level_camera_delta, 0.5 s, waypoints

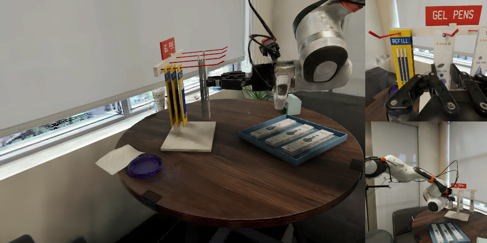R 67 178 693, -98 3 21, 21 2 98, 32. Camera 386, -4 39 92, 100 9 0

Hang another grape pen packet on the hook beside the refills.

R500498503502499503468
